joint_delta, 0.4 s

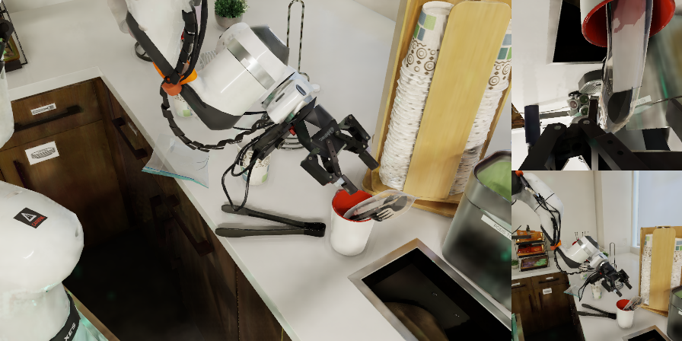R joints 19 12 -24 -131 -72 126 143, 528 -219 192, 9 -83 -55, 99 1 15, 67. Camera -74 -494 768, 56 50 -66, 66 -75 0

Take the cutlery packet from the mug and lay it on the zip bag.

R466536489508460548521507
